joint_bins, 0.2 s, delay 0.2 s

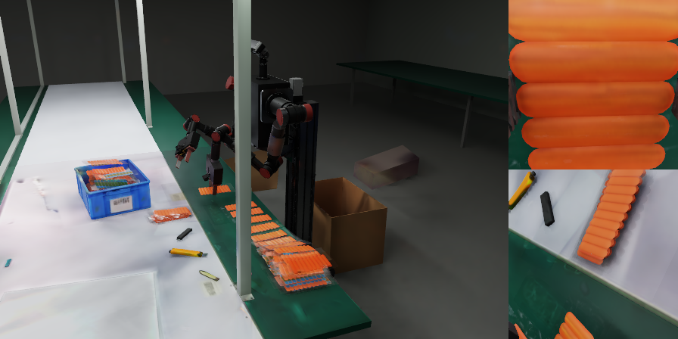R joints 112 -100 -90 -99 37 87 -7, 452 -46 200, 41 73 -55, 45 -69 -57, 70. L joints -86 -120 144 -105 16 115 -47, 325 42 79, 3 -23 -97, 1 -97 23, 63. Torso joints 559. Base. Head 0 48. Camera 827 2033 925, -32 -88 -34, -94 34 0

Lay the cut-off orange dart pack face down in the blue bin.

124 123 140 138 144 123 130 255 119 138 94 114 85 109 136 80 128 128 128 128 128 128
